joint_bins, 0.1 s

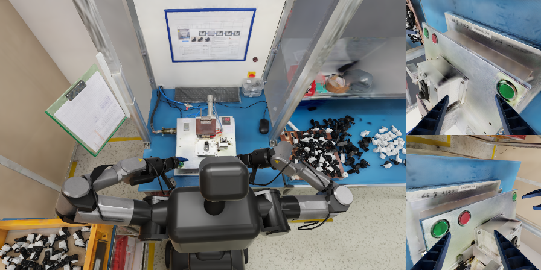R joints -5 -82 -8 -142 76 -58 -46, 276 -118 162, 20 68 -71, -15 74 66, 62. L joints -8 122 -21 -146 -5 -9 109, 290 127 160, 34 -70 -63, 2 68 -74, 62. Camera -161 46 1213, 50 -3 -87, -5 -100 0

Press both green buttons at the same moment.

127 129 132 129 130 129 128 159 135 127 134 129 126 129 128 159
